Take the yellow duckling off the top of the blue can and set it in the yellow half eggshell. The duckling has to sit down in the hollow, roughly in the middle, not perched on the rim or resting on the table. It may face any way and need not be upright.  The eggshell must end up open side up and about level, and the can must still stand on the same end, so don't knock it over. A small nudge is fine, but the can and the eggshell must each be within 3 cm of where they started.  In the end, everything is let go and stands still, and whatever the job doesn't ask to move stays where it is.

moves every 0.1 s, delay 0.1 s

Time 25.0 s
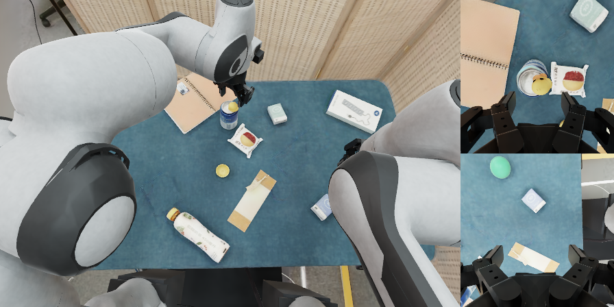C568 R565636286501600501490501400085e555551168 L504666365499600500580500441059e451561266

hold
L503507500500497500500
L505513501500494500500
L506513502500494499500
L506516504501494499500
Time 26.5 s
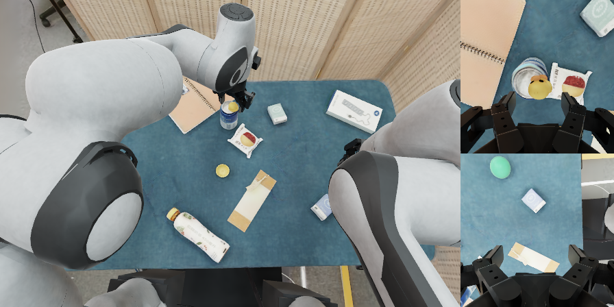C568 R565636286501600501490501400085e555551168 L504673363499600499588501452059e452563267

L505509507
L505509507
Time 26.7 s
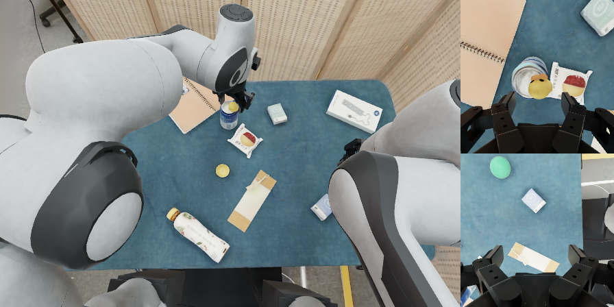C568 R565636286501600501490501400085e555551168 L504673363499600499588501452059e452563267

L505508506
L504506505
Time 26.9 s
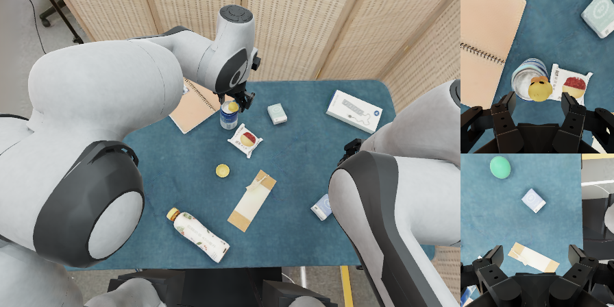C568 R565636286501600501490501400085e555551168 L504674364499600499588500453059e452563268

L503503504
L502499503
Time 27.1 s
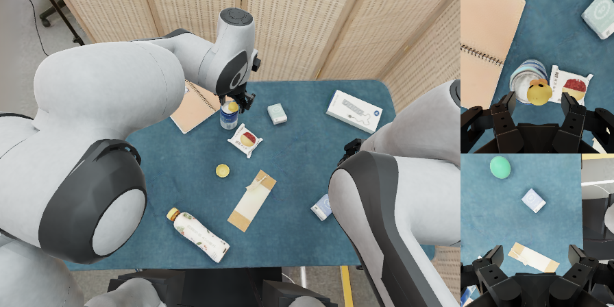C568 R565636286501600501490501400085e555551168 L505676364499600499588500453059e452564268

L501497503
L501497502
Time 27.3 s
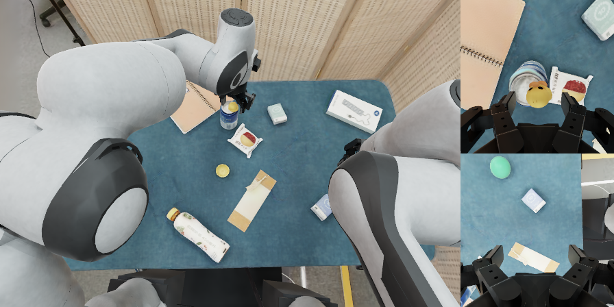C568 R565636286501600501490501400085e555551168 L505676364500600500588500453059e453564269

hold
hold
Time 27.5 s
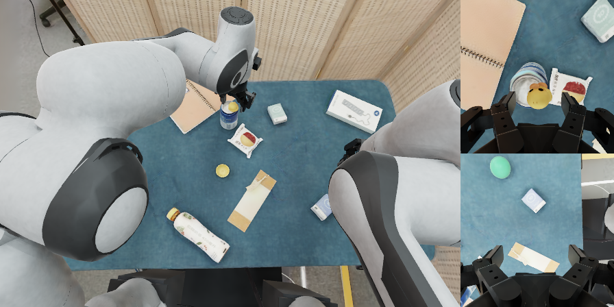C568 R565636286501600501490501400085e555551168 L505675365500600500588500453059e453564269

L499501498
L499501498
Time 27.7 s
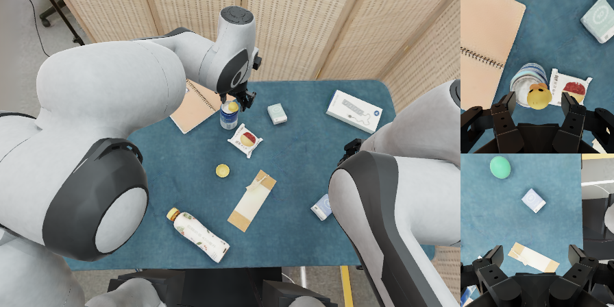C568 R565636286501600501490501400085e555551168 L505675365500600500588500453059e453564269

L499501498
hold
hold
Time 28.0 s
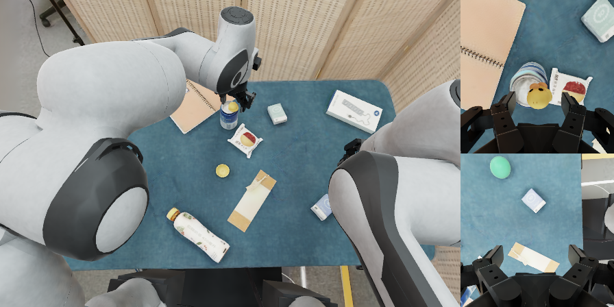C568 R565636286501600501490501400085e555551168 L505675365500600500588500453059e453564269

hold
hold
L500499499500500500460
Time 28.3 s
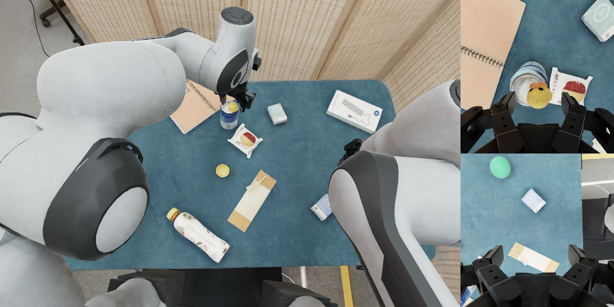C568 R565636286501600501490501400085e555551168 L505675365500600500588500453059e453564269

L500499500500500500460
L500499500500500500460
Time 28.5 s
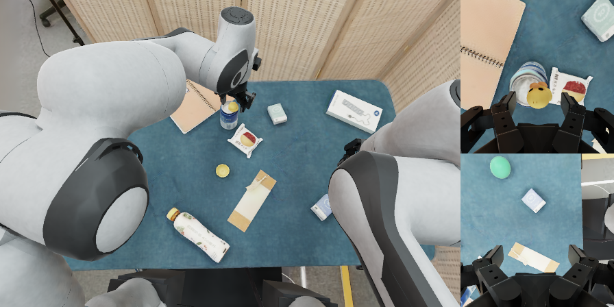C568 R565636286501600501490501400085e555551168 L505675365500600500588500453051e453564269

L500499500500500500460
L500499500500500500472
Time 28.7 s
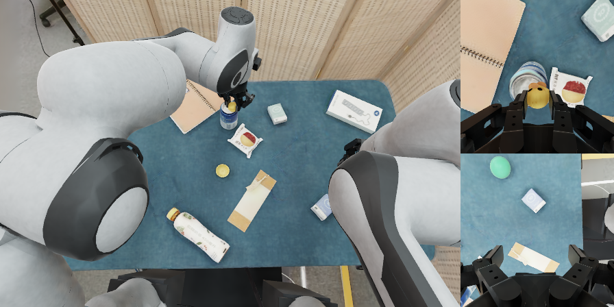C568 R565636286501600501490501400085e555551168 L505675365500600500588500453027e453564269

L499500500500500500474
L499500500500500500474
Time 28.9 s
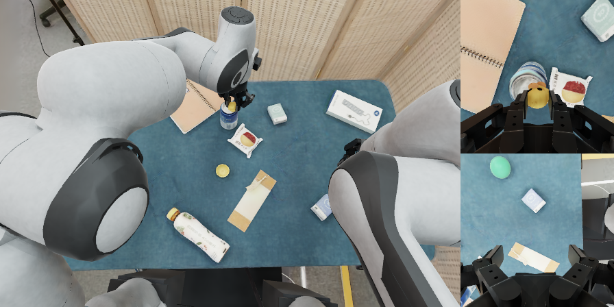C568 R565636286501600501490501400085e555551168 L505675365500600500588500453026e453564269

L500500499500500500474
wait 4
L499491495
L498483491
L495479477
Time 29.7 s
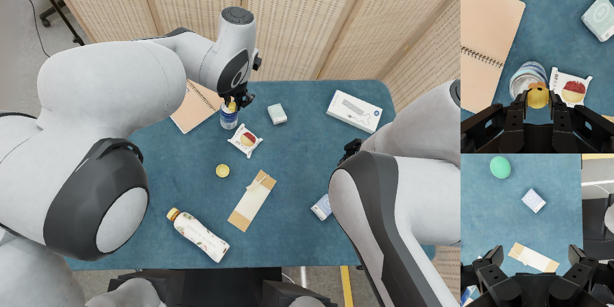C568 R565636286501600501490501400085e555551168 L505675365499600500588500453026e453564269

L493477463
L491478450
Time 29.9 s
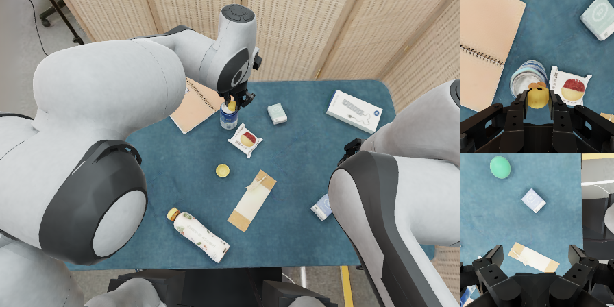C568 R565636286501600501490501400085e555551168 L505673364499600500588501453026e452563267

L492483454
L491490450
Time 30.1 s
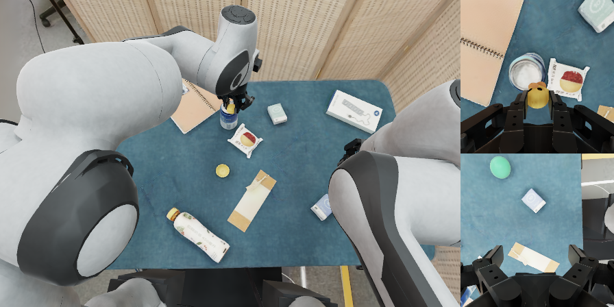C568 R565636286501600501490501400085e555551168 L504671358498600499588502453026e452560263

L492497449501499497490
L491503445501499496490
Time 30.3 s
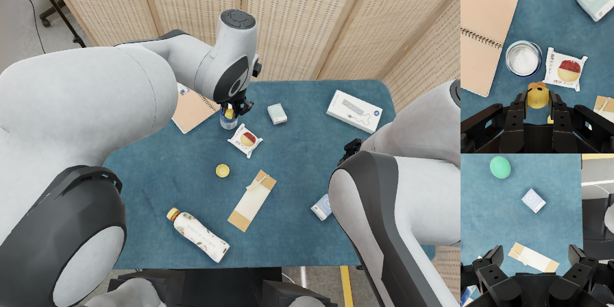C568 R565636286501600501490501400085e555551168 L502669353497600499588502452026e451556259

L493503453501499497490
L493506453501499497490
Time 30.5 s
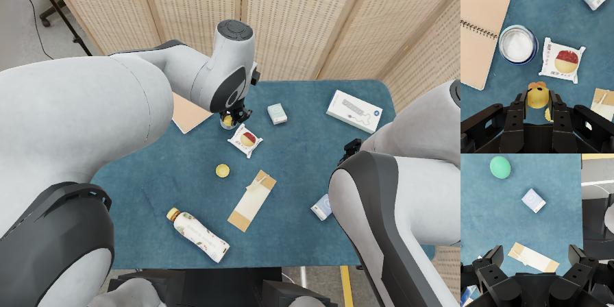C568 R565636286501600501490501400085e555551168 L501670346497600499588502452026e450554255

L493509453501499497490
L493513450501498497490
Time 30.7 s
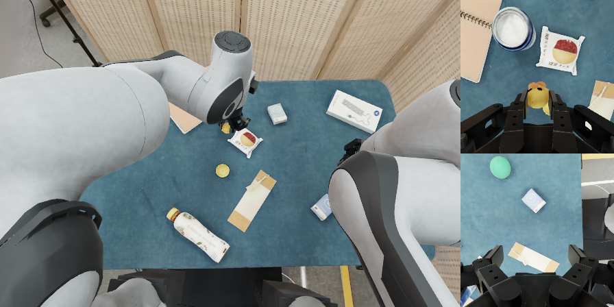C568 R565636286501600501490501400085e555551168 L500671341497600500588502452026e449552251

L494510458501498497490
L494515459501498497490
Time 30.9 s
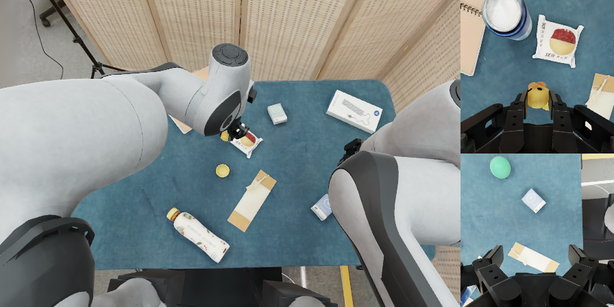C568 R565636286501600501490501400085e555551168 L499674335497600499588502452026e448550248

L495517462501499497490
L495520464501499497490
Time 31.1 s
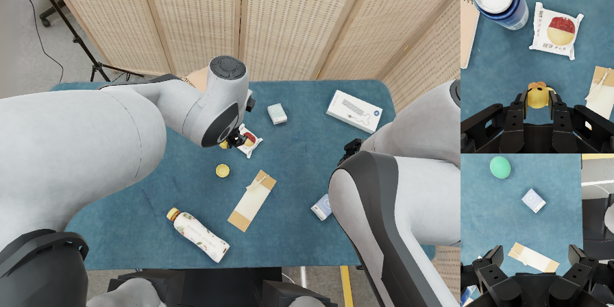C568 R565636286501600501490501400085e555551168 L498677330498600500588502452026e448549246

L496519467501499497490
L497512474501499497490
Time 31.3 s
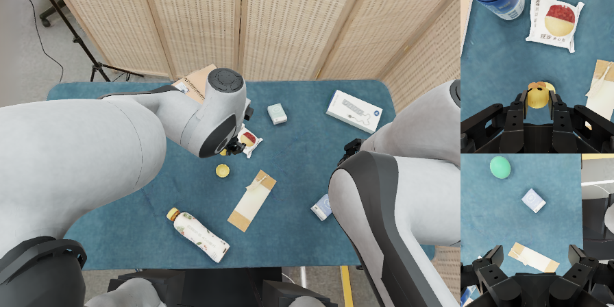C568 R565636286501600501490501400085e555551168 L498681326498600500588502452026e448549245

L498510480501498498490
L499507485501498498490
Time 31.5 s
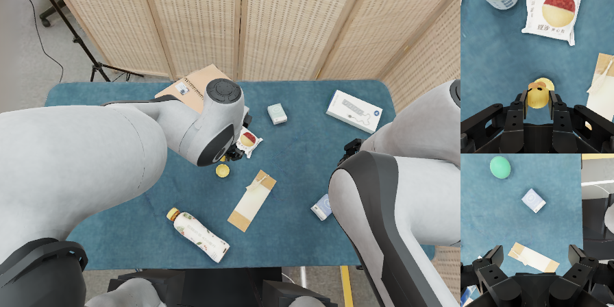C568 R565636286501600501490501400085e555551168 L497684323498600499588501452026e448549245

L500507488
L500507489
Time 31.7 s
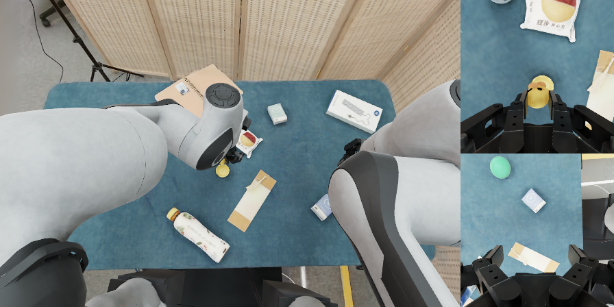C568 R565636286501600501490501400085e555551168 L497685321498600499588501453026e448549245

L501508490
L501509491
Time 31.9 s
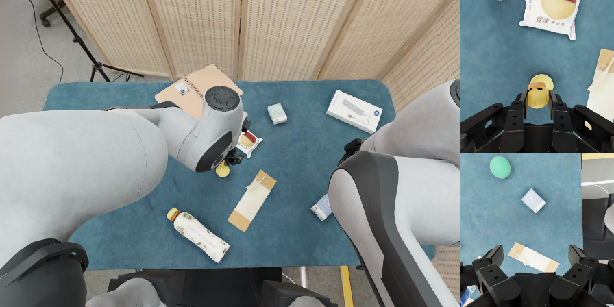C568 R565636286501600501490501400085e555551168 L496686320498600499588501453026e448549245

L501510492
L501511493
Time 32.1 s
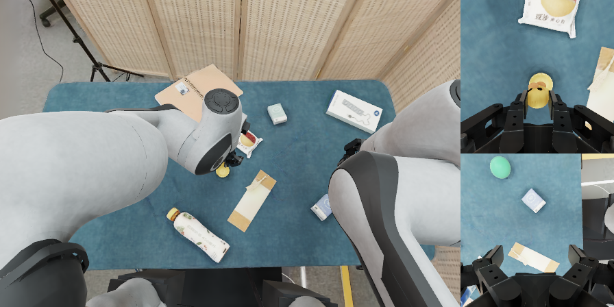C568 R565636286501600501490501400085e555551168 L496687319498600499588501453026e448549245

L501509494
L501507496
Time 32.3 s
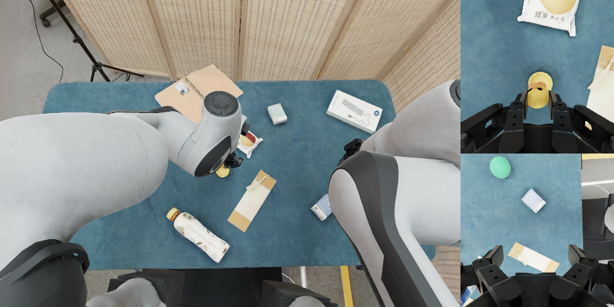C568 R565636286501600501490501400085e555551168 L496688319499600499588501453026e448549245

L502506497
L502505498
